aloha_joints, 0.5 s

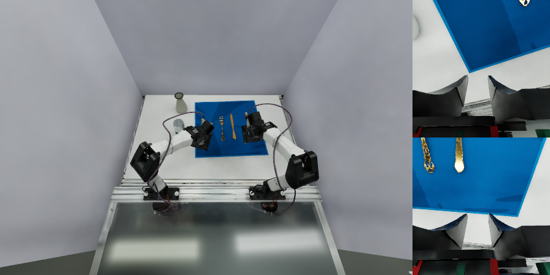R joints 18 82 60 -43 5 9, 295 -216 111, 42 6 -90, 14 -99 0, 44. L joints -46 93 69 -45 -12 -26, 257 73 105, 40 -12 -91, -29 -96 -1, 43. Camera -181 43 972, 50 0 -86, 0 -100 0
[-0.804, 1.624, 1.210, -0.779, -0.212, -0.453, 0.51, 0.317, 1.435, 1.053, -0.742, 0.082, 0.158, 0.53]

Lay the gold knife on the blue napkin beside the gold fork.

done
